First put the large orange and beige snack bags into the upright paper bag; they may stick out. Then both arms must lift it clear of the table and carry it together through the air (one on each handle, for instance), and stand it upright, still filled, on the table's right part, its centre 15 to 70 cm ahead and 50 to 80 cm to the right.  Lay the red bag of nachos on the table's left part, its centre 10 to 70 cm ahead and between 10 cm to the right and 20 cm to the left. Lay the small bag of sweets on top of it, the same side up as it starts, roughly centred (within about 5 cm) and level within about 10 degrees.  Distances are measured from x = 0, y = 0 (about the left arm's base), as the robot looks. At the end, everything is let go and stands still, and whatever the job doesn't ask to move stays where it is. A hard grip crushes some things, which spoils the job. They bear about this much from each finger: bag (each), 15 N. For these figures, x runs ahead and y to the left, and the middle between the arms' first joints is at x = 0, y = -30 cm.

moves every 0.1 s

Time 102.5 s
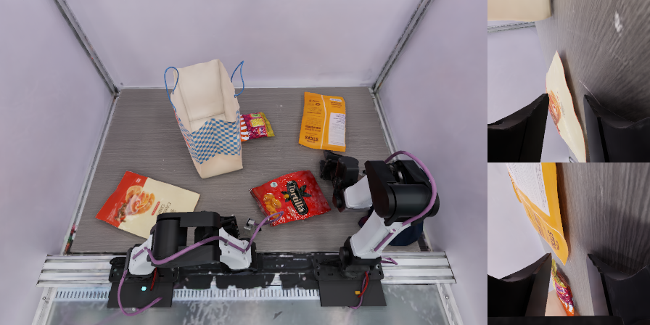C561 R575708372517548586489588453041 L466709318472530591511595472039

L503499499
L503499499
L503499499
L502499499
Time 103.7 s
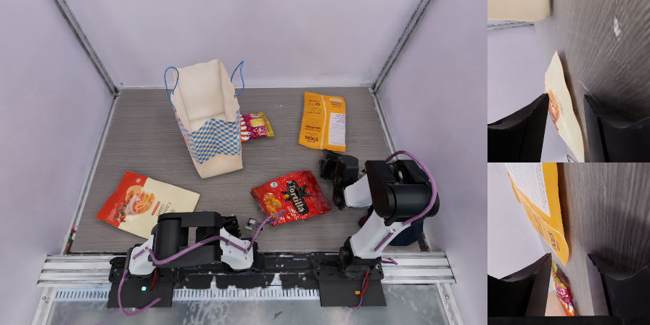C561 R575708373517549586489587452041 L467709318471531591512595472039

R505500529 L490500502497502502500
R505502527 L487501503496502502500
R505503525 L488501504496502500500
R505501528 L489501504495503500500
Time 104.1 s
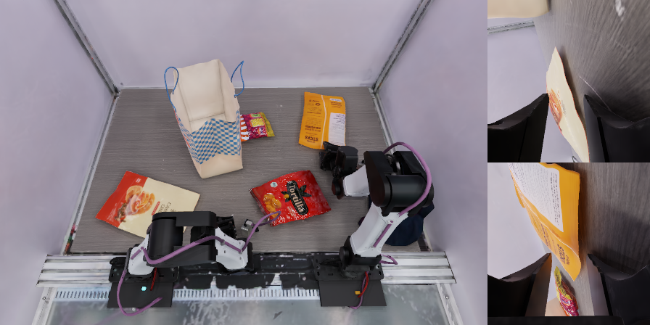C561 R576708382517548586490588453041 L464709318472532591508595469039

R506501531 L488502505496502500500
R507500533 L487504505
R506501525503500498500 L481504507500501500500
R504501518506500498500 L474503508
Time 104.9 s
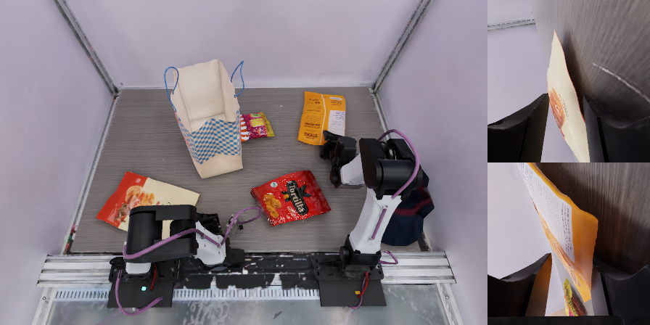C561 R578708394517540590492591460041 L452709321474531592508595471038

R502501502506500498500 L481503505
R502501501506500498500 L482503504500500502500
R502501501506500498500 L483503504
R503502500505500498500 L484503503
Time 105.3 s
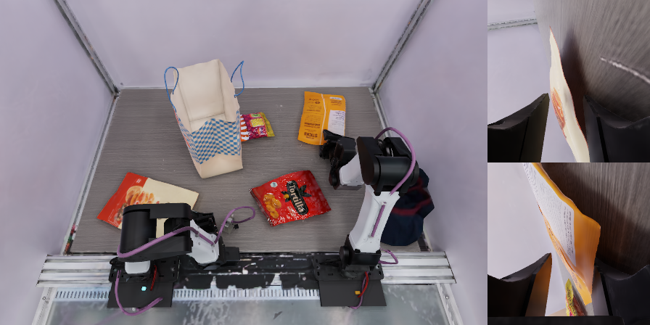C561 R578708395517536592492593465041 L449708322475529592508596472038

R503502499504501498500 L485503503499499503500
R503502502506501498500 L487503502498499502500
R503502504508501498500 L490504501498499502500
R503502503507501498500 L491504500497499502500
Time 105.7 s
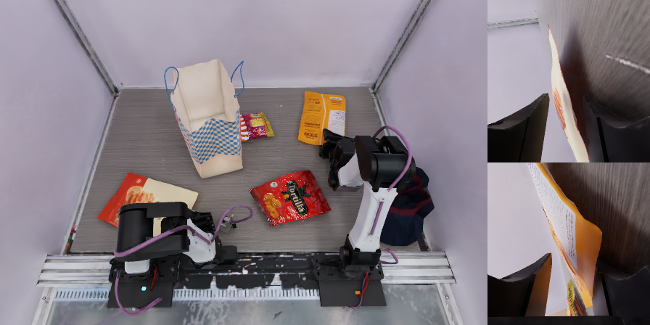C561 R578708396517531593493595470041 L448708323475528593508596473038

R503502502504501498500 L491504500497499502500
R503503500 L491504500497499502500
R503503499 L491504500497499502500
R503503499 L491504500498498502500
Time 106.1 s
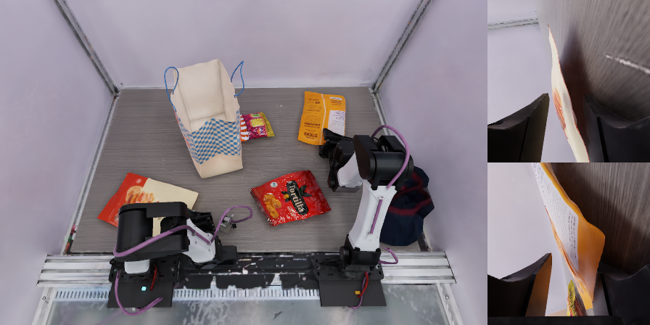C561 R578708397517529594494596471041 L448708323475528593508596473038

R503503499 L491504500498498502500
R503503499 L491504500498498502500
R503503499 L491504500497499502500
R502504499 L491504500497499502500
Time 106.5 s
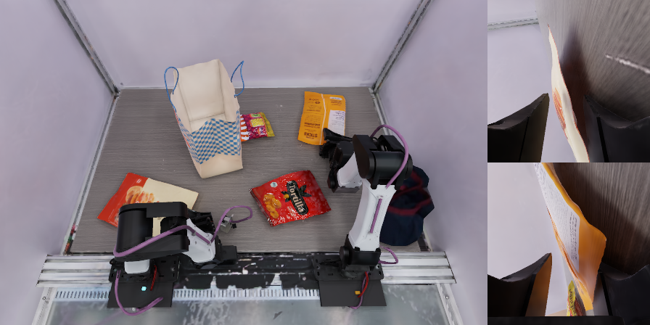C561 R578708397518528594495596473041 L448708323475528593508596473038

R502504499 L491504500497499502500
R502504499 L491504500498498502500
R501504498 L491504500498498502500
R501504498 L491504500498498502500
R501504498 L491504500498498502500
R501504499 L491504500498498502500
R501504499 L491504500497498502500
R501504499 L491504500498498502500
R501504499 L491504500498498502500
R501504499 L491504500498498502500
R501501500500500500495 L491503499497498502495
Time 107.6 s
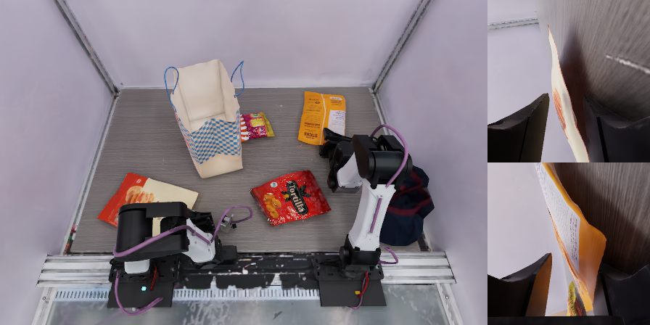C561 R578708397518527594495596473040 L448708323475528593508596473038

R501498501502500500495 L491502499498498502495
R501495502504500500492 L491501499498499503492
R499489502506499499492 L492497500500500503493
R499486502507499499492 L492496500500500503492
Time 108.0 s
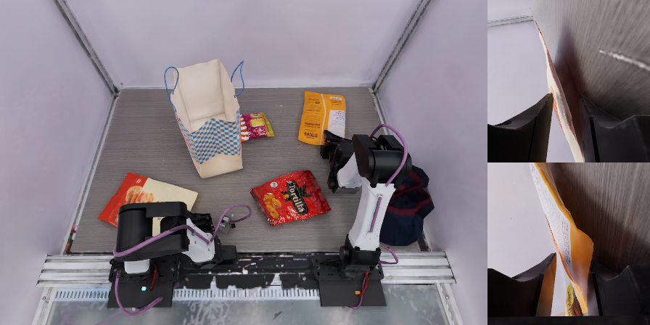C561 R579709396519528594495596472029 L447710322473531591508595470028

R498482503509499499492 L494494500501500502492
R497479503510499499492 L495493500501501502492
R496478503511499498492 L495492500502501502492
R496479503510499498492 L496492500502501502492
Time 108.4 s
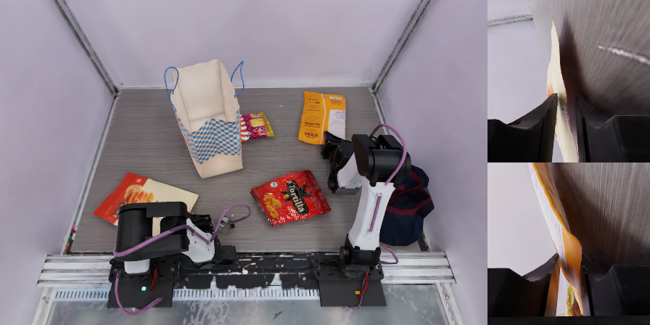C561 R580709397519526595495596474020 L446710322473532591507595469018

R496480502510499498492 L497492500502501501492
R496481502509499498492 L497493500502501501492
R496484501508499498492 L498493500502501500493
R497481501507498498492 L499491500502501499494
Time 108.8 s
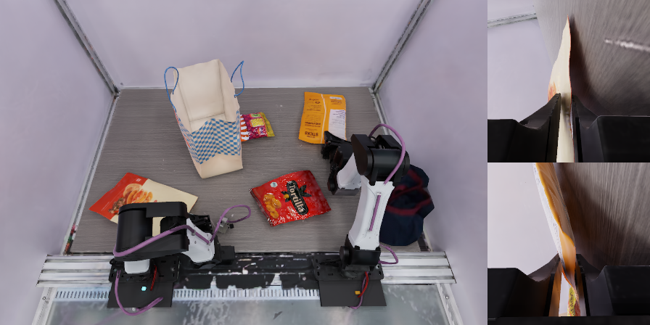C561 R580708397520523595495597477016 L445708322472530591504595470011

R498479502506498499493 L500491500501500497495
R498469502507497499506 L500484499501501496495
R495459502507496499500 L500477499501502496495
R494439500509494499500 L501462499501503495495
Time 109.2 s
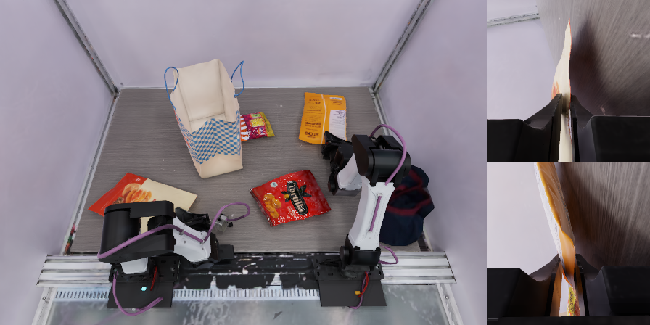C561 R580707396520524595496597476015 L445703322473530592508595471008

R494421499511491499500 L501450500501505495506
R492405495515488499500 L501437500501507495500
R492422497514489499500 L500451501501507500500
R488420493515487499500 L501444501501509503500
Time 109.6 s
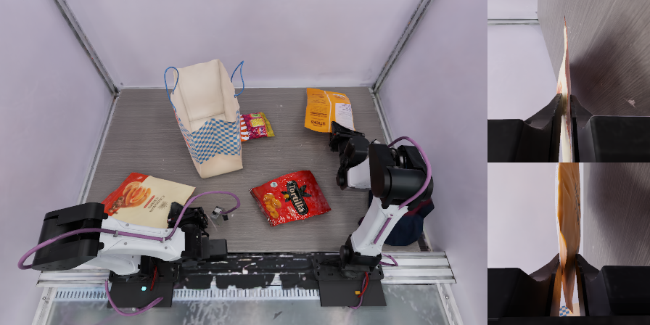C561 R581689394516518597497598482015 L446690321482534592523593471008

R485419489515484498500 L501440502502511505500
R483409482517481498500 L502428502503513502500
R486417486518484498500 L502441503504510502500
R486435491516487497500 L500462503504507508500
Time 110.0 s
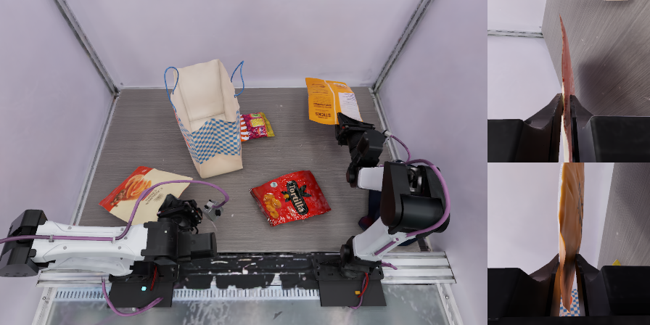C561 R581674391507513599497599488015 L446675321493535593531590468008

R485462496511490497500 L499482503503504514500
R488476498508493498500 L500490503503503514500
R490472499509494498500 L501489503504503509500
R491468500511495498500 L502488503504503506500
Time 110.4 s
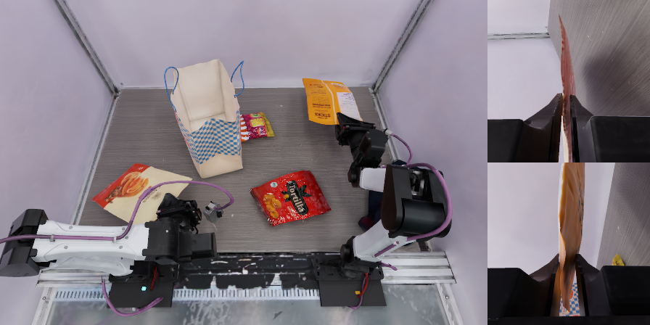C561 R580673390502513599498599487015 L446673321491535593521592467008

R492468500511496498500 L502489503504502504500
R495469500511497498500 L502490502504501502500
R497470501510498498500 L502490502504501500500
R498477501508499498500 L502492502504500499500
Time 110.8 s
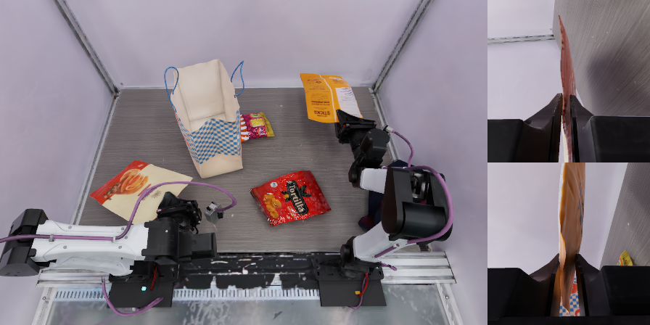C561 R578667389499506600499600494015 L446672322492534594517593468008

R499486502505500499500 L501495502
R501494503 L500498501
R501499503
R501502502
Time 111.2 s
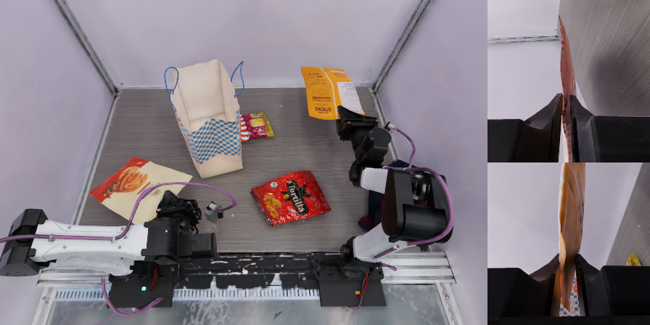C561 R578664390499502600500600498015 L446670322492531595517594470008

R500504502
R500505501
R500505501
R501505501
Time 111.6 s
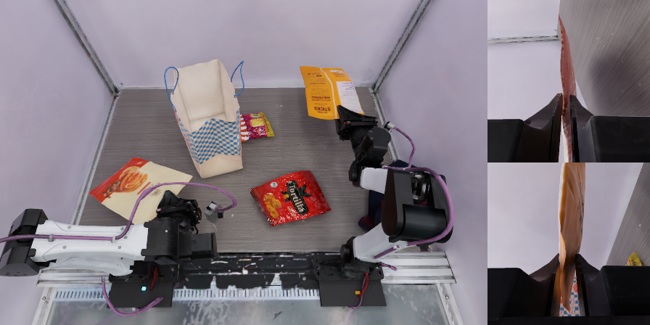C561 R578664390498502600500600498015 L446670322492531595517594470008

R502505501
R502505501
R502505501
R502505501
R501505501
